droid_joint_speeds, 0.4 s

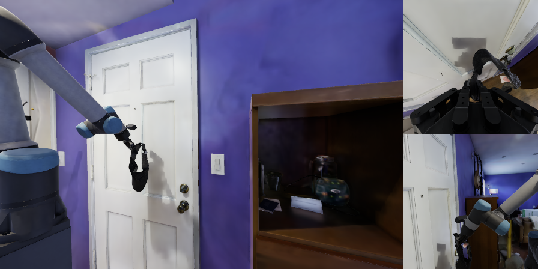R joints -173 -97 141 -167 -94 18, 430 174 178, 55 1 -83, -16 -98 -12, 9. Camera -64 -657 293, 84 55 -1, 54 -84 -1

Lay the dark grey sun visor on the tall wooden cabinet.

[-0.58, -0.09, -0.40, 0.37, 0.00, -0.02, 1.00]
